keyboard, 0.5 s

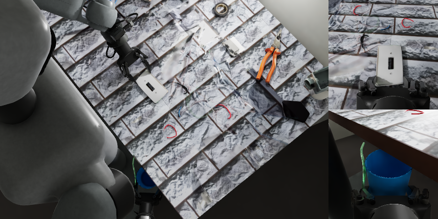R -59 1266 44, 3 58 81, 100 0 -4, 79. L -79 1133 400, 44 78 -45, -72 1 -69, 65. Camera 1149, 0 97 24, 100 0 0

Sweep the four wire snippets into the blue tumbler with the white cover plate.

R> x40 L> d3 f1 s45 e2 x41
